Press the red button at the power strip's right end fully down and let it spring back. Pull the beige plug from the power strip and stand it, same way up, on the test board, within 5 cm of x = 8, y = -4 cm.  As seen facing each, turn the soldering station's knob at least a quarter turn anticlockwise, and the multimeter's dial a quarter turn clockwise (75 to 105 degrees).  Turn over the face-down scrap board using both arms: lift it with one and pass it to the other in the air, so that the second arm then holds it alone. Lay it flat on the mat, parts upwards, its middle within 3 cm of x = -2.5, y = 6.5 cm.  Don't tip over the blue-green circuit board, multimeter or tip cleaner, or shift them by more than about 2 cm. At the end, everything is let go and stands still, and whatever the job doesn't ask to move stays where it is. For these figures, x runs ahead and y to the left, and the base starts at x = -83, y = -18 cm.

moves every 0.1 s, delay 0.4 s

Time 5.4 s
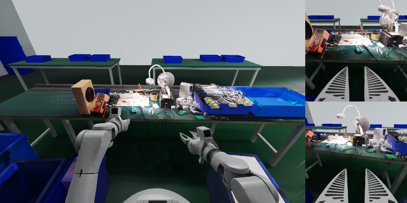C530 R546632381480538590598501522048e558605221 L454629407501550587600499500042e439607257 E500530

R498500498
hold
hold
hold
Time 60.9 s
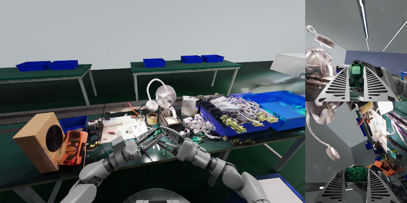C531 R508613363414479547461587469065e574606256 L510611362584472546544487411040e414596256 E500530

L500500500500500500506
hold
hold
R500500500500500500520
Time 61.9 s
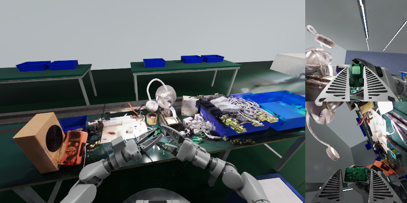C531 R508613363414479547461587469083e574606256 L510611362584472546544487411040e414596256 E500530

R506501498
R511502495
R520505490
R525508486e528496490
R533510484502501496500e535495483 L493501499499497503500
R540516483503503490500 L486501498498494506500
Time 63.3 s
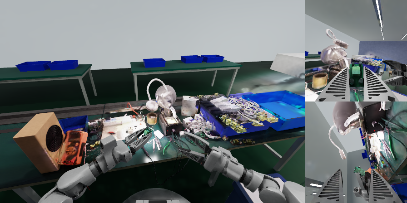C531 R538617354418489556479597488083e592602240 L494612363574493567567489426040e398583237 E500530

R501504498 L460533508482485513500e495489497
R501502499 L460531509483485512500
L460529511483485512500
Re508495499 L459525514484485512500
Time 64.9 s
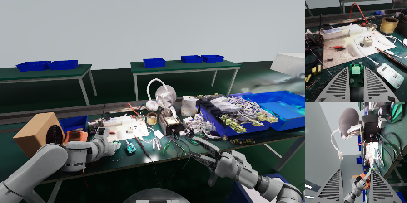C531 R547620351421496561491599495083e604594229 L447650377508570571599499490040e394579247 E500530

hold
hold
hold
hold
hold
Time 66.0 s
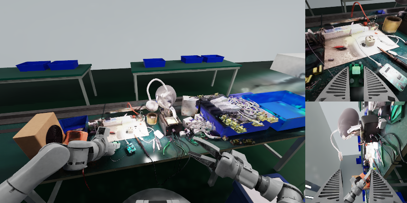C531 R547620351421496561491599495083e605594229 L445651377506570571600500491040e395580248 E500530

L502503500
L502503500
L500500500
hold
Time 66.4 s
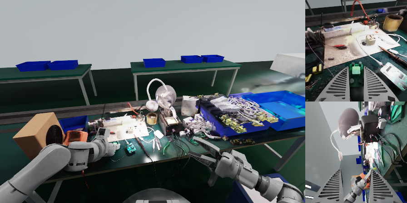C531 R547620351421496561491599495083e605594229 L445653377506571571600501491040e395580248 E500530

hold
hold
hold
hold
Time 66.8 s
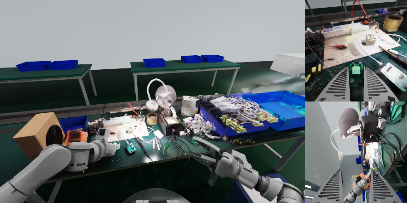C531 R547620351421496561491599495083e605594229 L445653378506570571600500491040e395580248 E500530

L501500500500500500519
L500500500500500500519
L500500500500500500513
hold
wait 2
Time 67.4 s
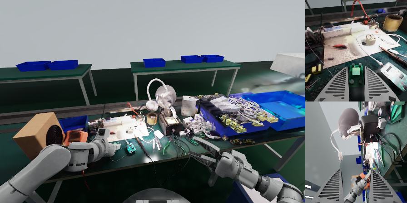C531 R547620351421496561491599495083e605594229 L445653378506570571600500491050e395580248 E500530

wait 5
L500496499
L500493498
L499487494
L499484490501500501500
L500478483503500501500
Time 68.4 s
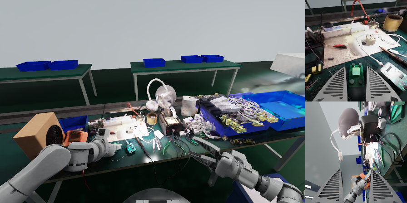C531 R547620351421496561491599495083e605594229 L445653378507570571600500491057e395580248 E500530

L500475478504500500500
L502473472505500499500
L502471468506500499500
L502474468506500499500
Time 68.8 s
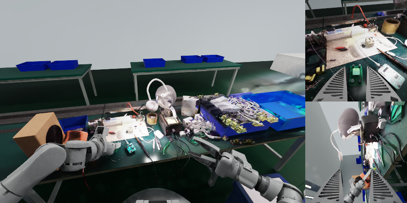C531 R547620351421496561491599495083e605594229 L445647375506569572600500491057e394578245 E500530

L504479470505501499500
L504484476503501499500
L503487481503500499500e504495474
L502492490e505500484
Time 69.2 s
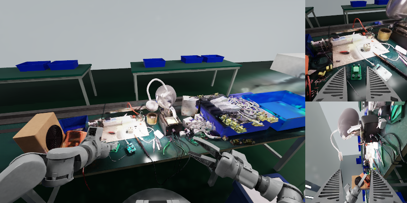C531 R547620351421496561491599495083e605594229 L445634366506563578600500492057e392574232 E500530

L502498496
L500498500
L500498501
L500498501
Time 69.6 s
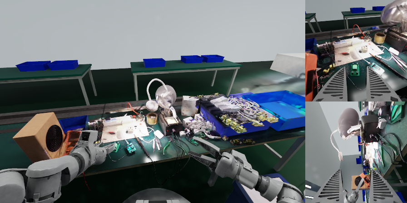C531 R547620351421496561491599495083e605594229 L445628358507559581600500491057e392570221 E500530

L500497501
L500498501
hold
hold
hold
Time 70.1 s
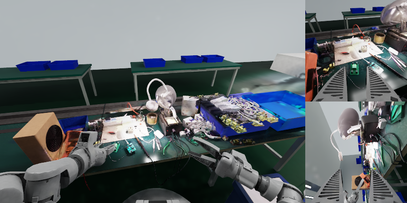C531 R547620351421496561491599495083e605594229 L446628357507559581600500491057e392570219 E500530

hold
hold
hold
hold
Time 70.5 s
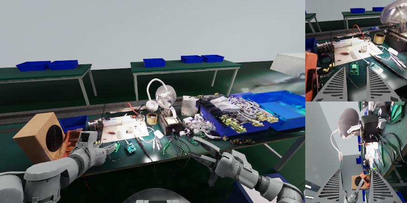C531 R547620351421496561491599495083e605594229 L446628357507558581600500491057e392570219 E500530

hold
hold
hold
hold
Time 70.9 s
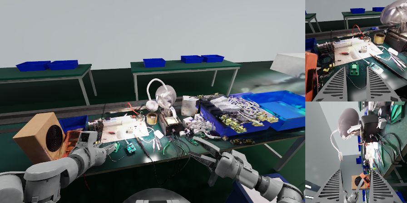C531 R547620351421496561491599495083e605594229 L446628357507558581600500491057e392570219 E500530

hold
hold
hold
hold
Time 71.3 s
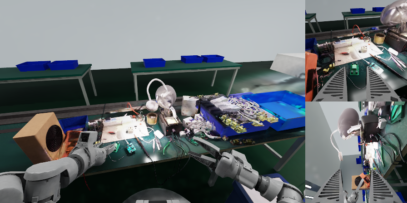C531 R547620351421496561491599495083e605594229 L446628357507558581600500491057e392570219 E500530

done
